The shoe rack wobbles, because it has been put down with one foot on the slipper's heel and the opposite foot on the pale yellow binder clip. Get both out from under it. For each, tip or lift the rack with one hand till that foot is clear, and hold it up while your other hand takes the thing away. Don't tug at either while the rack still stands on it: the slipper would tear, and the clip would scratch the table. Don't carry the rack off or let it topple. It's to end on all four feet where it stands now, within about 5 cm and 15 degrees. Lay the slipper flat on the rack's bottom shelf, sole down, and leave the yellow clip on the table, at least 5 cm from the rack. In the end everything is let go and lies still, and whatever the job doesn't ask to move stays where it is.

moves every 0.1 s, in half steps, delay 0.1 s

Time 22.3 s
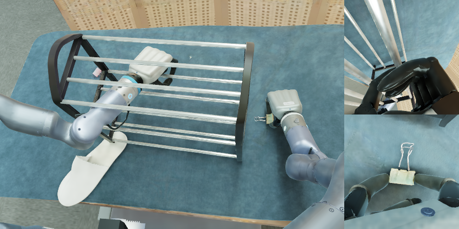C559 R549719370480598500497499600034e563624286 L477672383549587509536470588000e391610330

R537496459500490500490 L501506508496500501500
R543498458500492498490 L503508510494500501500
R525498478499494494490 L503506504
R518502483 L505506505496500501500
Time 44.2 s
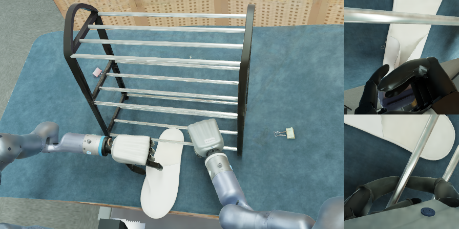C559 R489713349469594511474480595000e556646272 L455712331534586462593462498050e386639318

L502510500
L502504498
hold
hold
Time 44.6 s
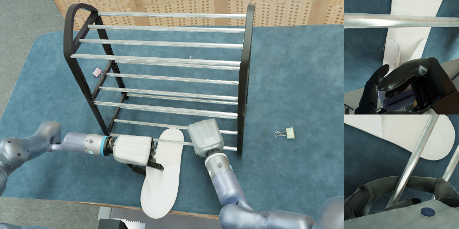C559 R489713349469594511474480595000e556646272 L456713331534586461592462497050e389642317

hold
hold
L498502500502500502460
L498502500502500502460
L498500502500500500469
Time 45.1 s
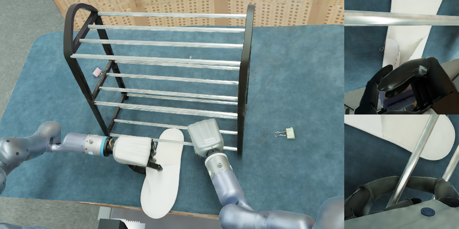C559 R489713349469594511474480595000e556646272 L456713331534586462593462497026e388642317

L500500502500500500487
L501500496500500500487
L500500498500500500488
L499500504
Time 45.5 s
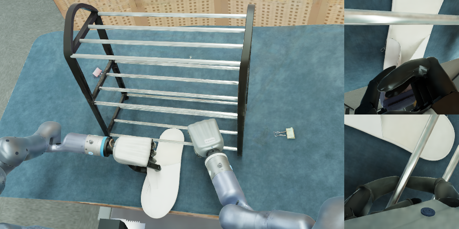C559 R489713349469594511474480595000e556646272 L455713331533586461593462497017e388642317

hold
L501498496
hold
L497492496501488494490
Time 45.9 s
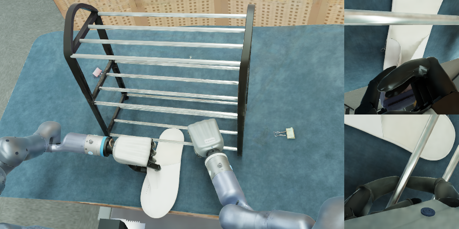C559 R489713349469594511474480595000e556646272 L456713330534586461593462497016e387641317

L495484491500474488490
L490484485498466486490
L488488489498464488490
L490492485499462492490
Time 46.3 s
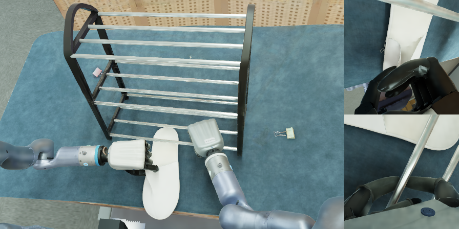C559 R489713349469594511474480595000e556646272 L455711328546583470589455511016e377639315

L490494485499462492490
L490496483497464492490
L492496485499464492490
L492494483499462492490
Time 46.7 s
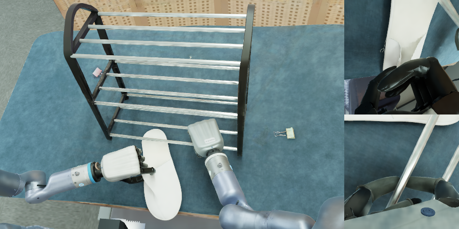C559 R489713349469594511474480595000e556646272 L453710325557581484580450532016e366641304

L494494483499462492490
L496494482499464492490
L496494482499464492490
L494492483499464492490
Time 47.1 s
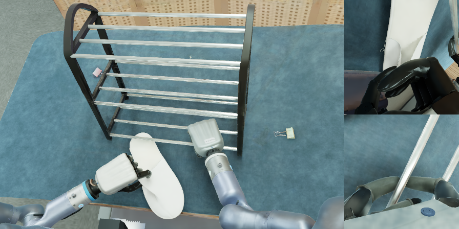C559 R489713349469594511474480595000e556646272 L451709322562578501568446550016e361646290

L494490483501462492490
R500506498504500499500 L496488482501462494490
R500512498508500499500 L498488482499464492490
R499520494512500496500 L496488484501466492490
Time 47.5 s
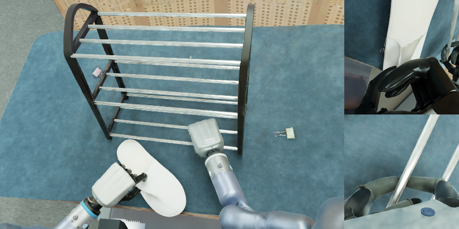C559 R489713349469594513474478594000e555647272 L450708318562576518551443565016e362652273

R499522494514500496500 L494490487501466494490
R499522494514500498500 L496494488499476496490
R499518496512500496500 L499494494500486498490
R497512496508500497500 L498496498502492500490
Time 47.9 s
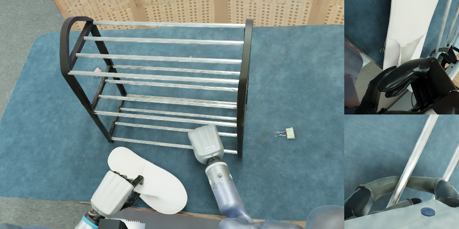C559 R489717348471593522474471592000e551652270 L449707316560574530536442573016e367656261

R497510496508500499514
R500512498510498499514
R499502496506498499538
R499492496502500498533
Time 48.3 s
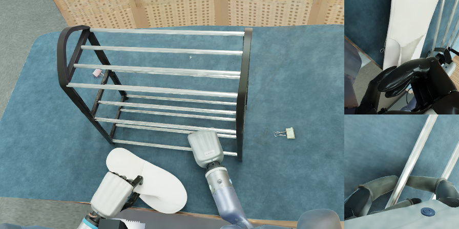C559 R488719348472592527473465590014e548654269 L449706315559574532534441573016e368657259

R499494496500500500518
R504502497498502500505
R506504499
R504504497
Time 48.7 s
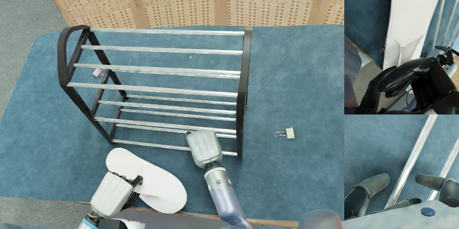C559 R488717348472592528473464589034e548654269 L449706315559574532534441573016e368657259

R504506497
R504506497
R504504497
hold
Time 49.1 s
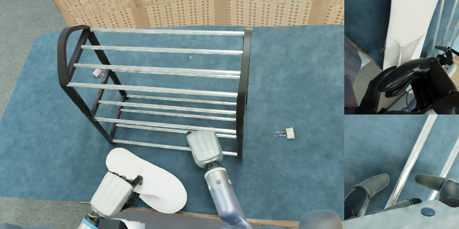C559 R488718348472592528473465590034e549654269 L449706315559574532534441573016e368657259

hold
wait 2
R506476485 L505492507498498500490
R514452472 L508484513
R525450458500498502500 L509486525496496501490
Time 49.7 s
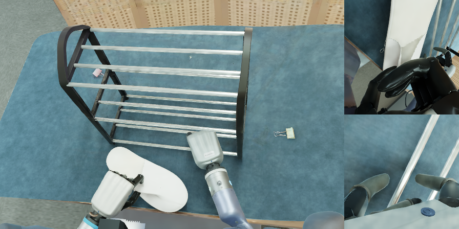C559 R489715345473592527473465590034e551652267 L450705316559574533533441574016e368657259

R532460449 L513492535496494503490
R525476460 L512496527
R525482458498498500505 L518498532498496500490
R531482445498496502505 L522500545498494500490
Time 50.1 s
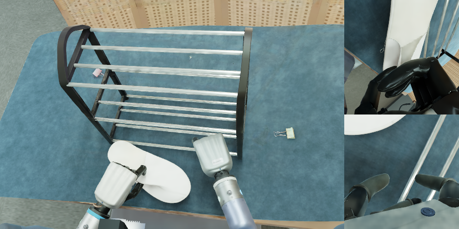C559 R494708336471592526472466590035e559646261 L452703322557575533531443576016e369657260

R537482443 L527496551498494498490
R544484450500498500506 L527498551498494500490
R550482455500500500506 L528500555498494500490
R553484463502502498505 L525500551498494498490
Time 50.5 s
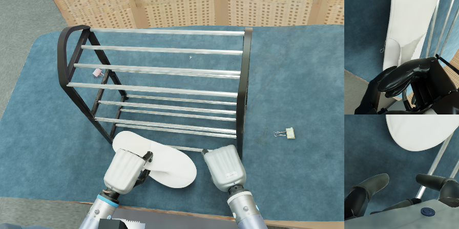C559 R502704326469592525471466590036e566640255 L457702332555576535528444578016e373660262

R555486470502504500510 L521500550498492500490
R564486477500506500509 L519502552498492500490
R570488481500506498507 L519502552498494498490
R568486481502506498509 L515504554498492500490
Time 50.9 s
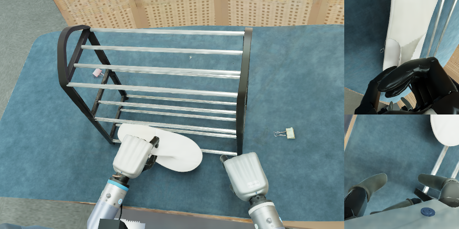C559 R514702320470592526475467591042e570632251 L461702342554576538523444580016e379663267

R570486481502506498509 L516502558496490501490
R556488484502506500506 L517500548498494500490
R539492491502504498506 L516500544498494500490
R521496493500500498506 L512502545498494500490
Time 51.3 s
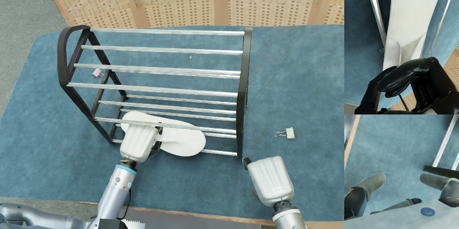C559 R526699316472592527479466592047e573626248 L464702353551577539518446582016e385662287

R518496496500500500505 L512500541498494500490
R514496496 L506502531e535482548
R508496499 L507502525500496500490
L503504522498496502490
